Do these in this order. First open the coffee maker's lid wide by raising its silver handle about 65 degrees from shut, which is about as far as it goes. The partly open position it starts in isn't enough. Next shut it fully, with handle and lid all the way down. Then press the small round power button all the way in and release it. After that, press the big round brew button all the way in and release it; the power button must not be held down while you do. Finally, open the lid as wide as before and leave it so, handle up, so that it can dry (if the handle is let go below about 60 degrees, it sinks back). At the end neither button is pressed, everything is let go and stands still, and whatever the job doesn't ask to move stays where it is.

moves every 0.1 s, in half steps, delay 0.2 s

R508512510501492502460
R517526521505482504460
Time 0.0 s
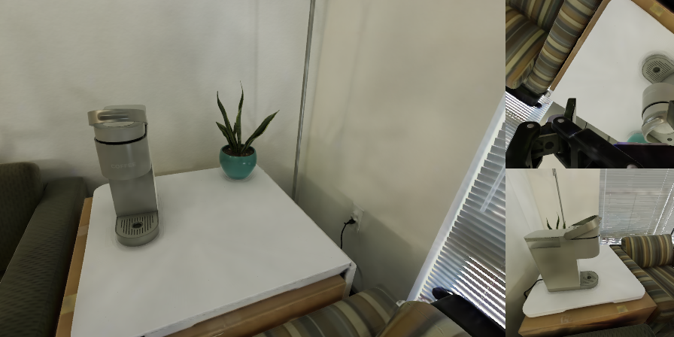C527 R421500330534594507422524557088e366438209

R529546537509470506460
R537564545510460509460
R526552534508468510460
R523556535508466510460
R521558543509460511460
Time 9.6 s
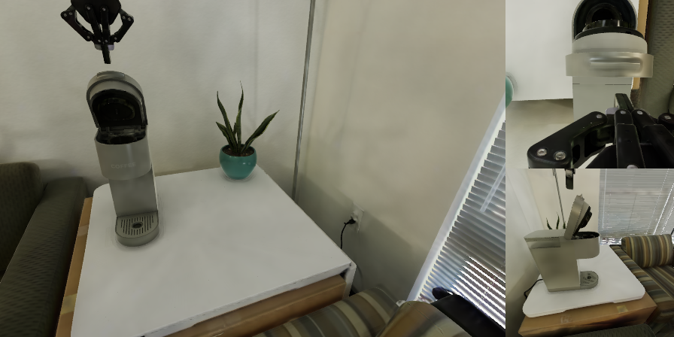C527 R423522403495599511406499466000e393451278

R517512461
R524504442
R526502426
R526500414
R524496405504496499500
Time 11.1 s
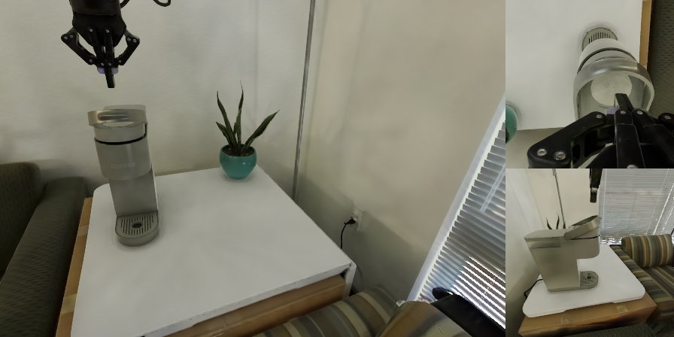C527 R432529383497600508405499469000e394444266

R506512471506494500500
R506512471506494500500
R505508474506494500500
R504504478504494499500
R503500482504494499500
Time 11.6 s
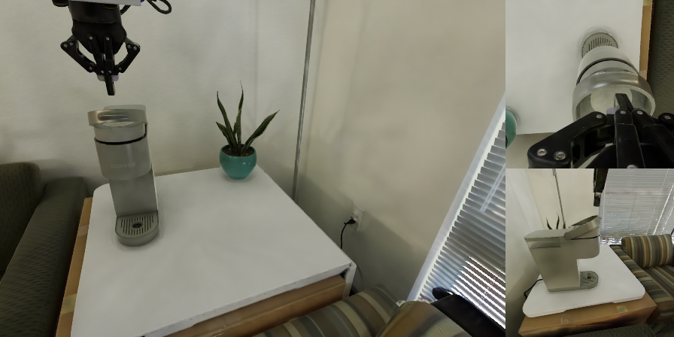C527 R432532381497600508405499469000e394443265

R502500484506494500500
R502500486506494500500
R502500486506494500500
R500500485504494501500
R497500489
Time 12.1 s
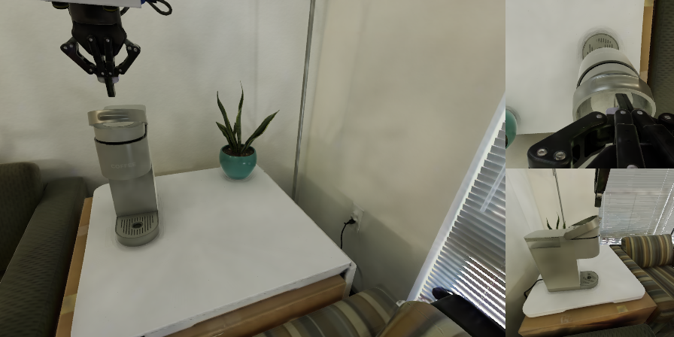C527 R433532380497600509405500467000e393442264

R495500495
R496500499
R495502503
R496502505
R496502505
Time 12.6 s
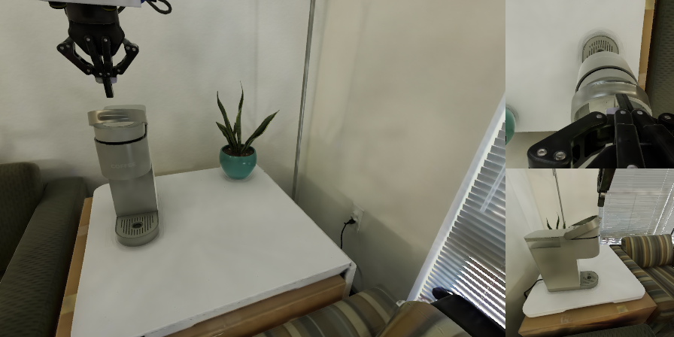C527 R433532378497599510406500465000e393441261

R496500505
R496500505
R498500506
R501500504
R501500504
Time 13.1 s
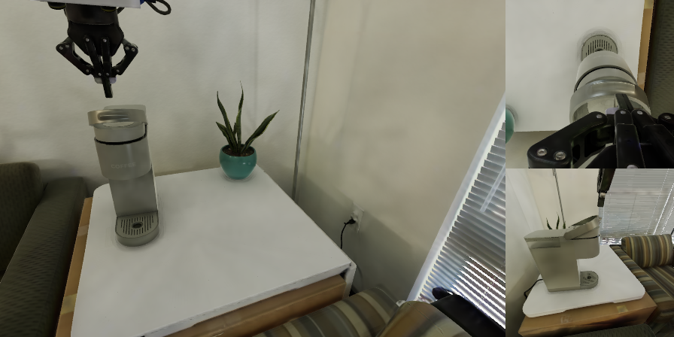C527 R433532378496599510406500466000e393441261

R503500505
R503502505
R501502504
R501502504
R501500504
R503500505
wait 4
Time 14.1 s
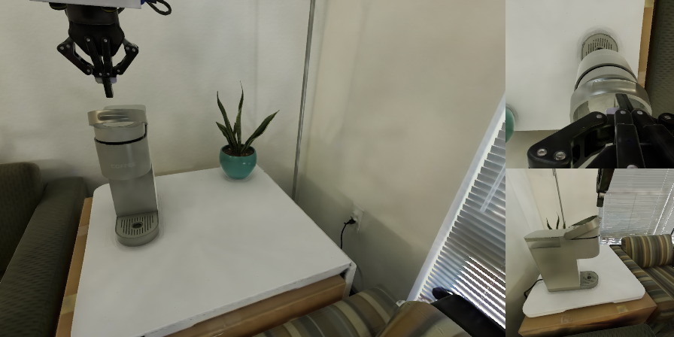C527 R433532379496599510406500466000e393442262

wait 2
R501526496
R504552495
R504552495
R505560491
R506556487
R504552485
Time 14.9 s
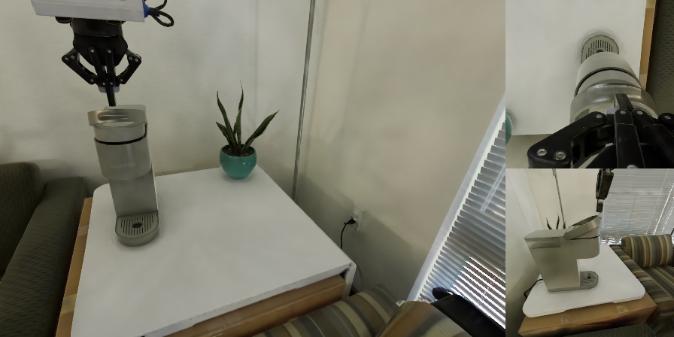C527 R433538379496600509406499466000e394442264

R502544484
R502544486
R501542488
R501538490
R500536492
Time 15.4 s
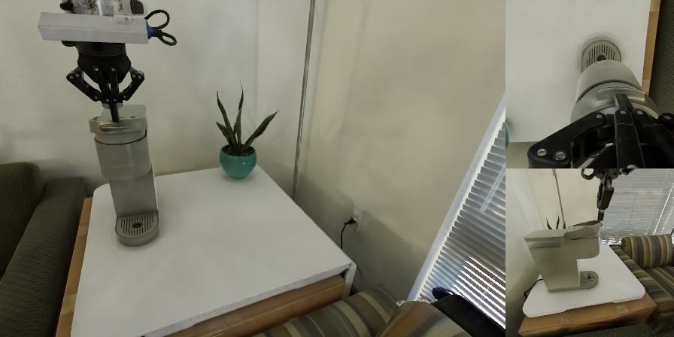C527 R434544377496600509406500466000e394443265

R500534492
R500530492
R498526491
R498520491
R498518491
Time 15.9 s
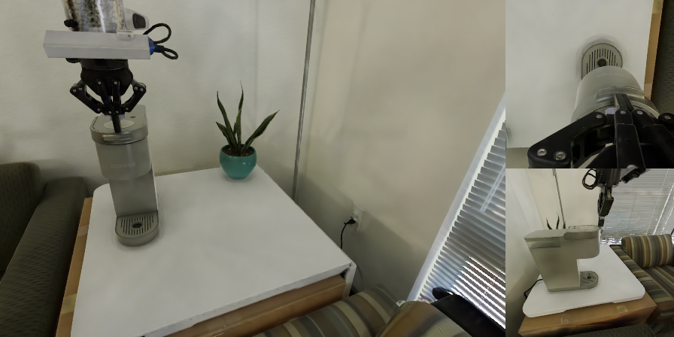C527 R434549377496600509406500466000e394444266

R498518491
R498518491
R498518491
R498518491
R498518491
R498518491
R498518491
R499496498499500498500
R498474506495500496500
R495468534491500495500
R492466560487500494500
R492472576484502491500
R494490590484502491500
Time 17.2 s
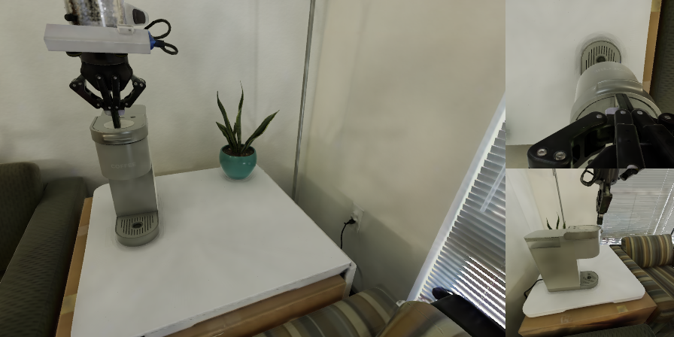C527 R433545380496600508407499464000e394446269

R498502599486504490500
R503508596488504491500
R507516587492506492500
R509520575493506494500
R509518556493506494500
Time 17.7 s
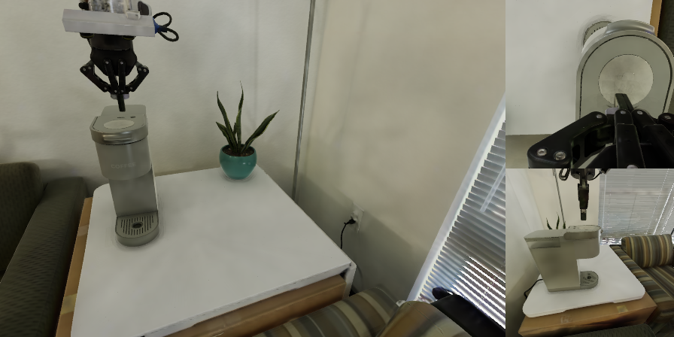C527 R430544396497600502407499463000e395455281

R509522536495506495500
R509524521495506496500
R510524509497506497500
R510522503497508497500
R508518500497508497500
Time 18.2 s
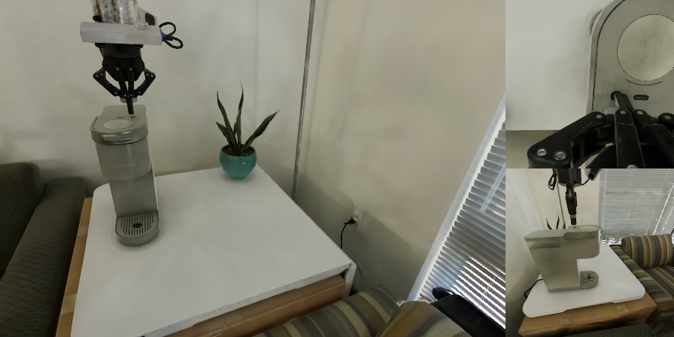C527 R430549404499600501407499462000e396463289

R509518498499508498500
R509524498499506498500
R509530498499506498500
R509532498499506498500
R509532498499506498500
R509532498499506498500
R509532498499506498500
R509532498499506498500
R509532498499506498500
R509532498499506498500
R509532498499506498500
R509532498499506498500
R508504494499506498500
R508478492499506498500
R504474462499506498500
R502470432497506497500
R498474417497506497500
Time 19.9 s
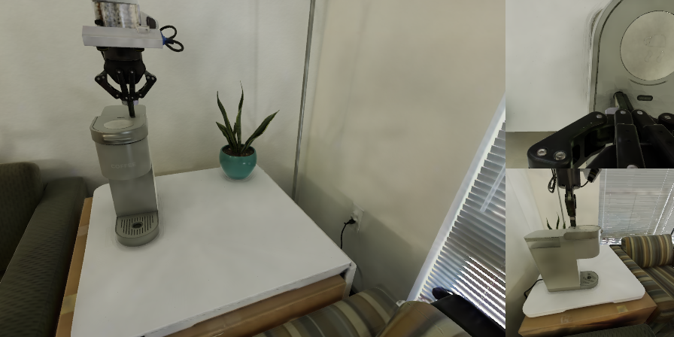C527 R430548405499600501407500463000e396462289

R495484405497506497500
R492496409499506498500
R490506414
R491516433
R493522450
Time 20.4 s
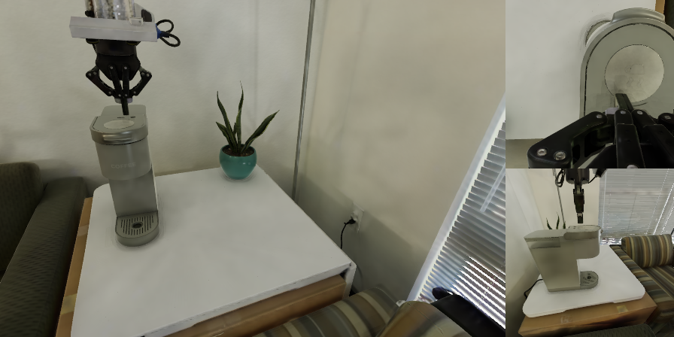C527 R430546394498600500407498464000e395456283

R495522464
R499522473
R500518477
R500522477
R500528477
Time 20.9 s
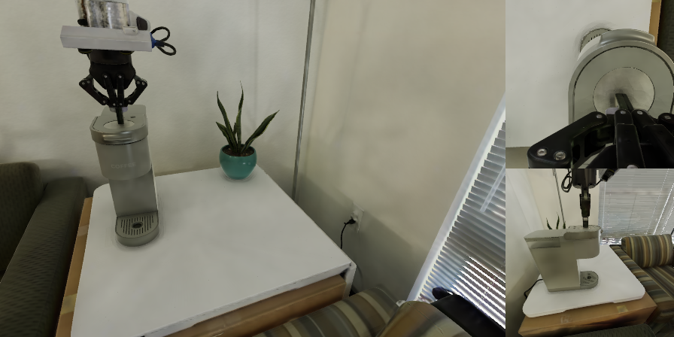C527 R429549391498600500407498465000e395453280

R500532477
R500532477
R500532477
R500532477
R500532477
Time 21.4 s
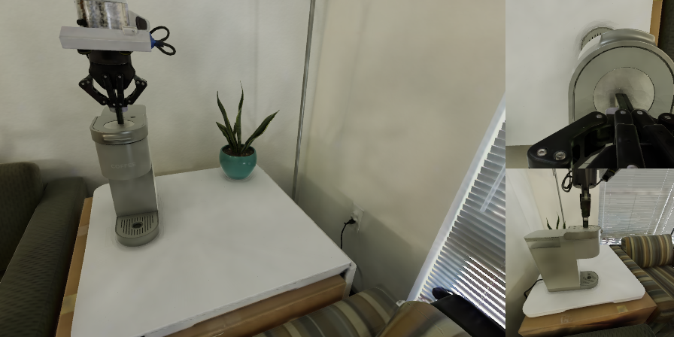C527 R429549391498600501406499465000e395452279

R500532477
R500532477
R500532477
R500532477
R501502475501502498500
R503472474504502499500
R512464447514502502500
R521458423523502506500
R521462408526502509500
R519476391532500513500
R515490384536500514500
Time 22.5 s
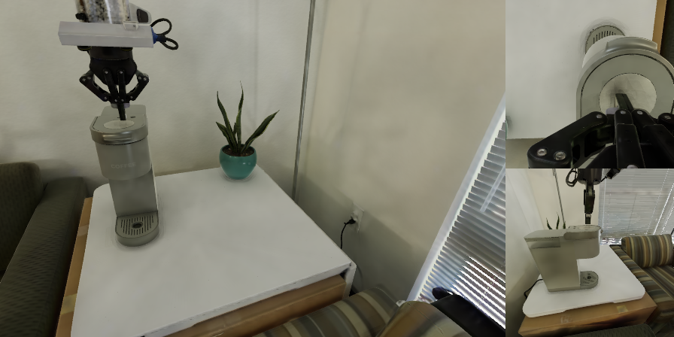C527 R434545387497600509406500466000e395448272

R508500386534500511500
R504528395534500511500
R498548408537498510500
R493548428529498508500
R488560453526500505500
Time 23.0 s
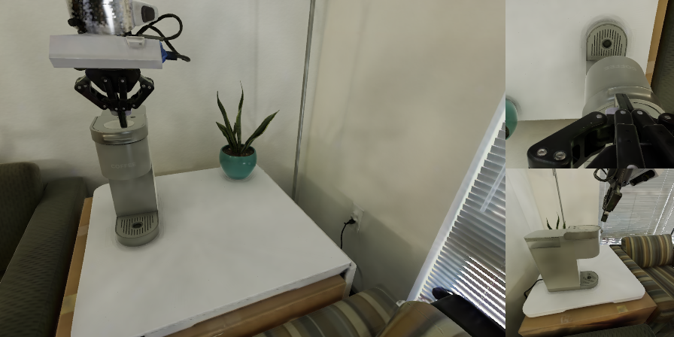C527 R439547373487594531406498466000e396440258

R484558477522500504500
R482554491520498503500
R484548504513498499500
R488540513507500498500
R489530518
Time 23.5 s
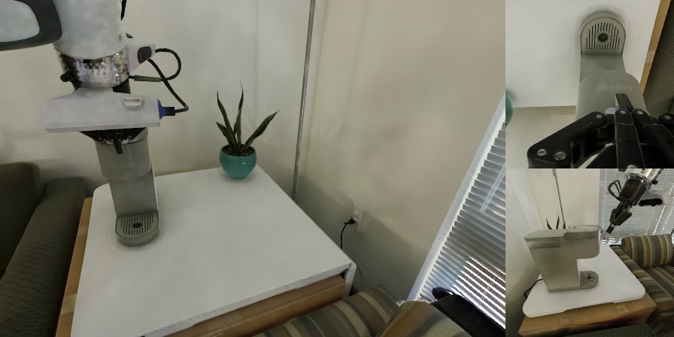C527 R437558370482588544406498466000e396440257

R491520518
R495510519
R497506520
R497502520
R495502517
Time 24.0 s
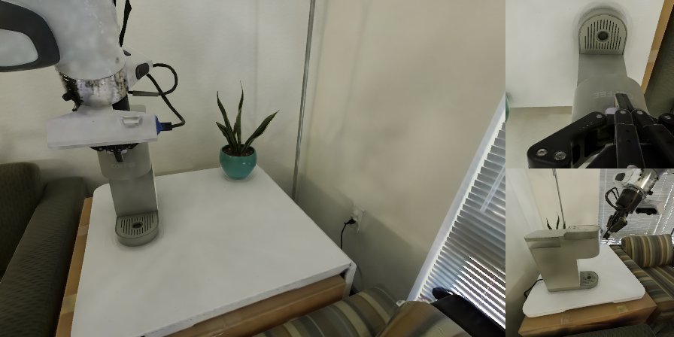C527 R435562372483588545406499466000e396441260

R495502517
R495502517
R496502514
R495502509
R496502505
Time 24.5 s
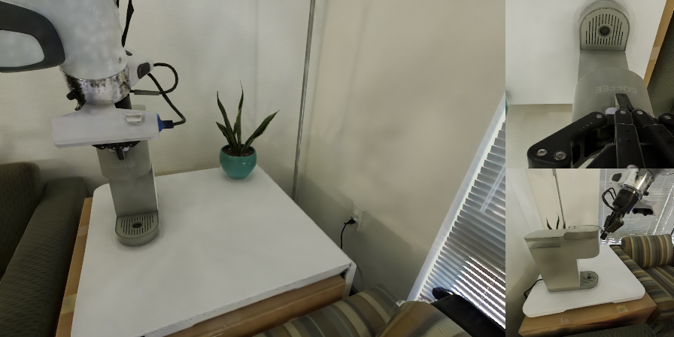C527 R435562375483587545406500465000e396442262

R496500505
R496500505
R496500505
R496500505
R495500505
R495498505
R493488502
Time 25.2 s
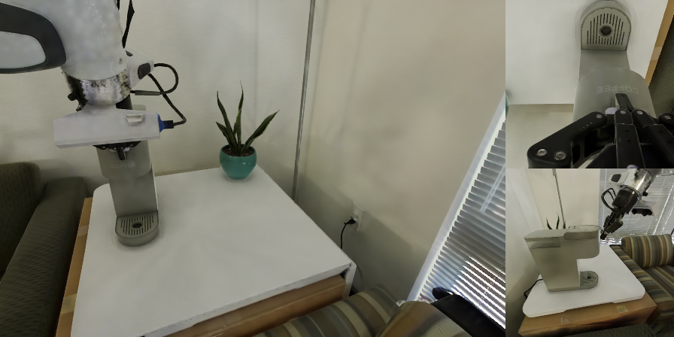C527 R435562375483588545406500465000e396442262

R492476500
R492462498
R492450498
R492436498
R492428500
R487426501
R484426504
R481434507
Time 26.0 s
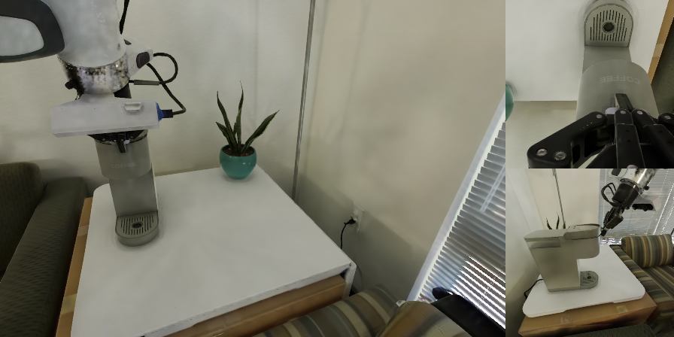C527 R435556376485587546406502466000e396441260

R482444505
R481448509495500503500
R477444516493500502500
R475440524493498502500
R472440526491498502500
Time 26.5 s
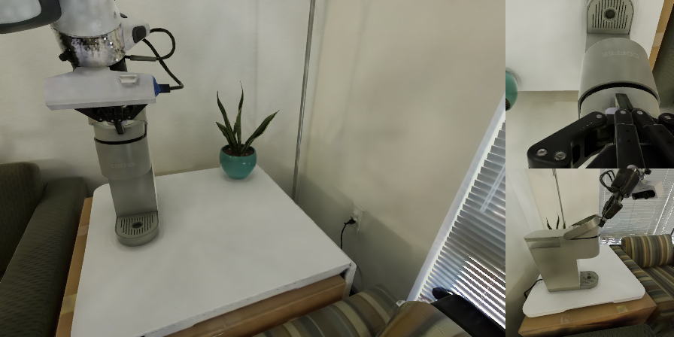C527 R435548379485588546406502467000e395439257

R473444524490498499500
R473448524486500498500
R473450524484500498500
R473450524484500498500
R473454522484500498500
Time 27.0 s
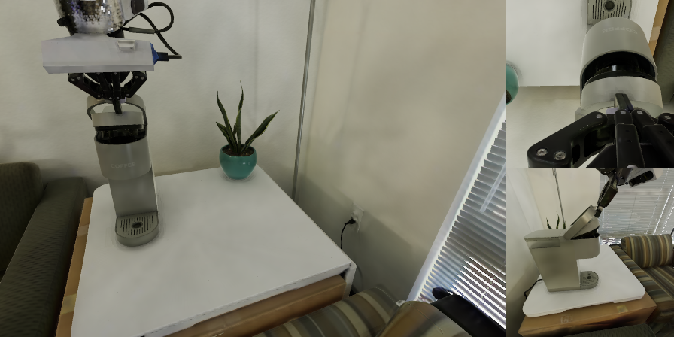C527 R433538383486590541406501466000e394439256

R476460520484500498500
R478468519484500498500
R488476515486502496500
R495484509488502497500
R498488506490502497500
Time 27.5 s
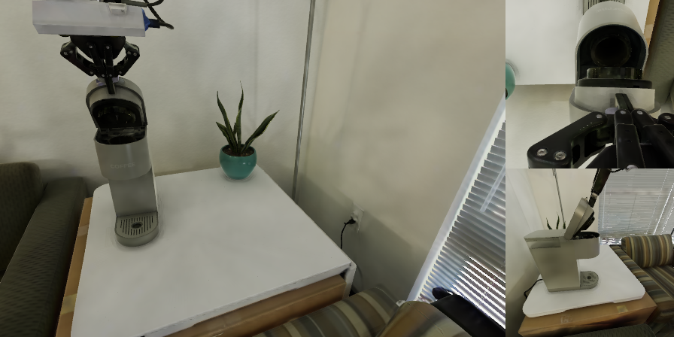C527 R429531387487592536406500465000e394440257

R499490502492502498500
R499490502492502498500
R502492499492502498500
R503494497492502498500
R504498493492502498500
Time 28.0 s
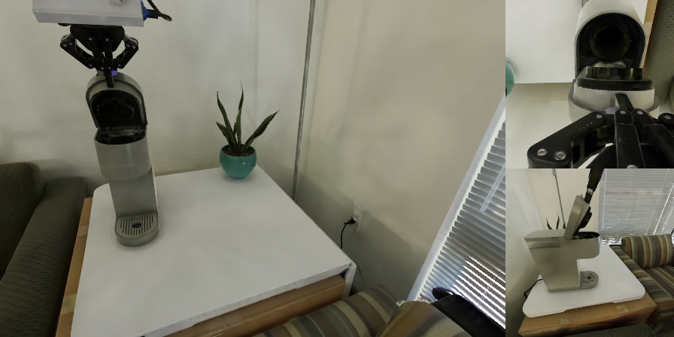C527 R429529389487593535406500465000e394440259

R505500491493502496500
R505500491495502496500
R503500490495502496500
R503500490494502498500
R503502490
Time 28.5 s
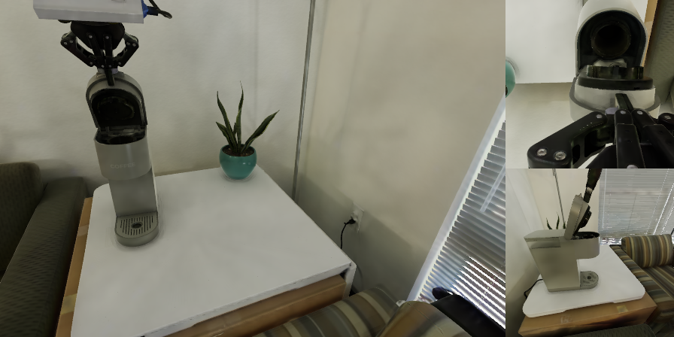C527 R429528390488593534406500465000e394440259

R502500492
R504500495
hold
hold
hold
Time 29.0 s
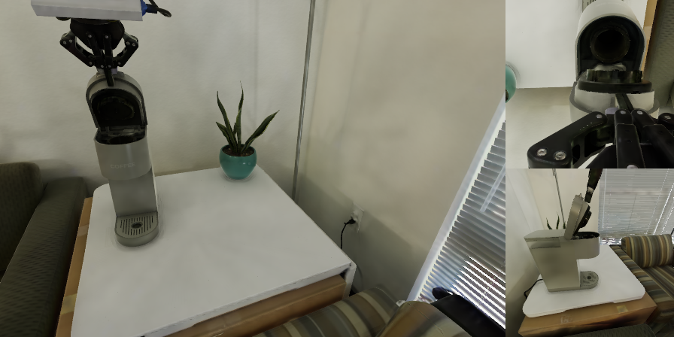C527 R429528389488594532406500466000e394440259

hold
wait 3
R504488486500500500540
R507478475500500500540
R516456450500500500540
R521436429500498500540
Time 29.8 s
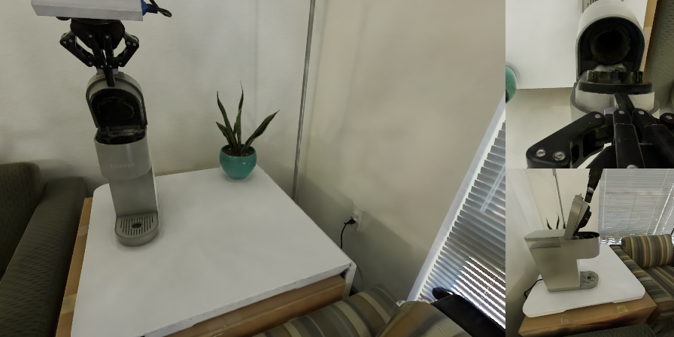C527 R430528388488594532406500466012e394440257

R523422415502498501540
R523418407502498501540
R514444427502498499540
R505472450502496499539
R498498470501496498529
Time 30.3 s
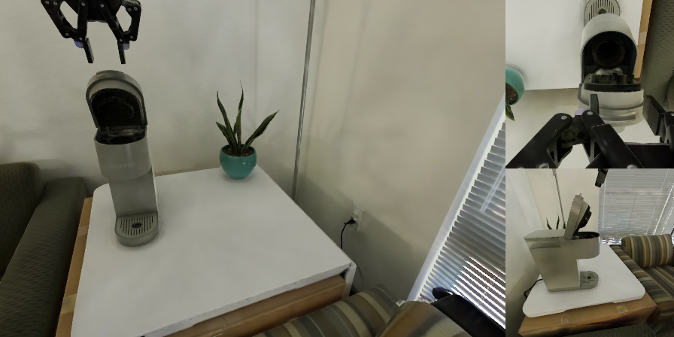C527 R435514378489594532405499468058e393437250

R496510482500494500520
R497512489500496500511
R498510491
R498506493
R499500496
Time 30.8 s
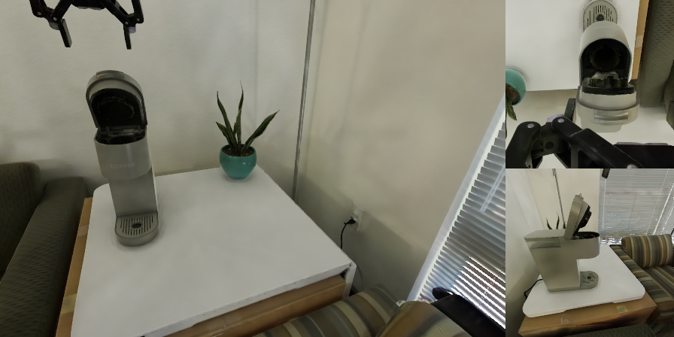C527 R434513375488594531405499467088e392436246

hold
R500496500
hold
hold
R499500504
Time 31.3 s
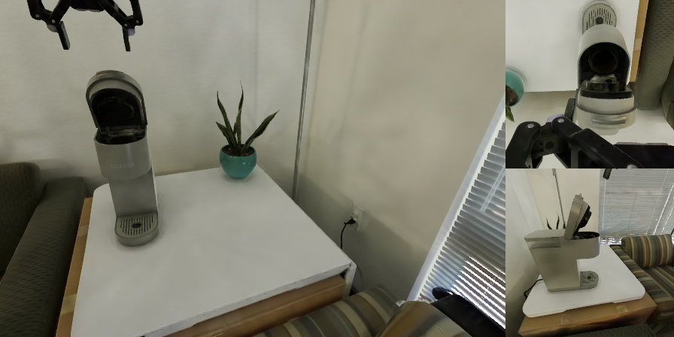C527 R434513373488594531406500466088e392436245

R498500506
R499500504
hold
hold
hold
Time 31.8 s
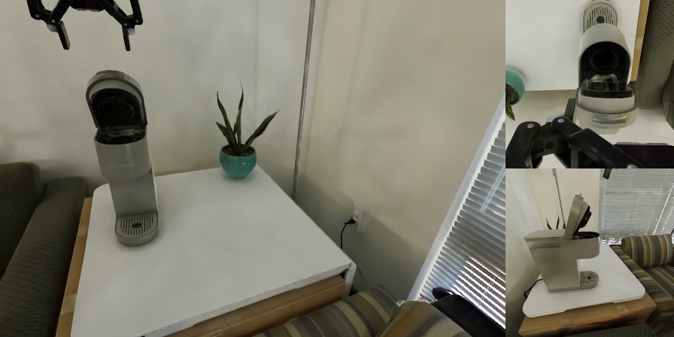C527 R434513374489594532406500466088e392436245

hold
hold
hold
hold
hold
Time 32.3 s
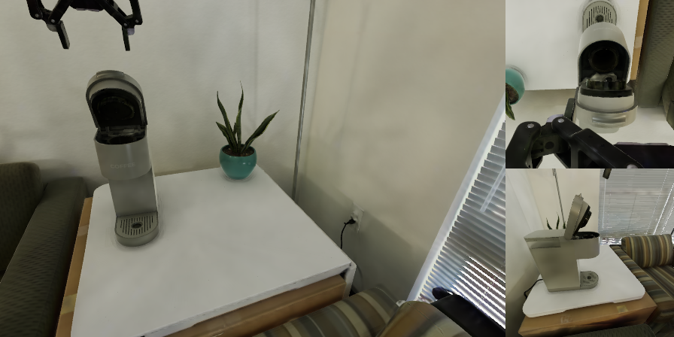C527 R434513374488594532406500466088e392436245

hold
hold
hold
hold
hold
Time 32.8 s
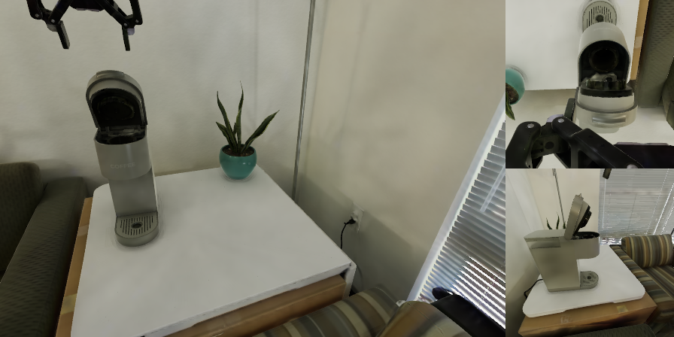C527 R434513374488594532406500466088e392436245

hold
hold
hold
hold
hold
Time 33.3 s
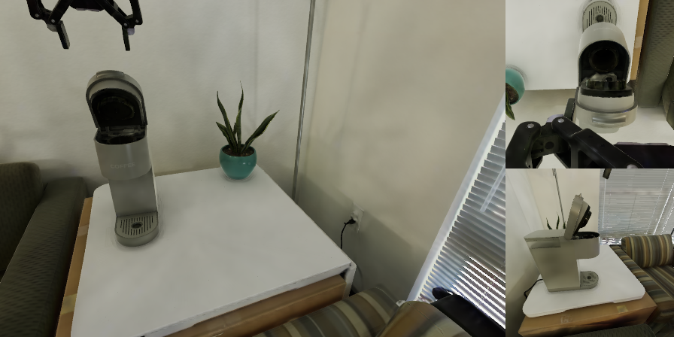C527 R434513374488594532406500466088e392436245

done
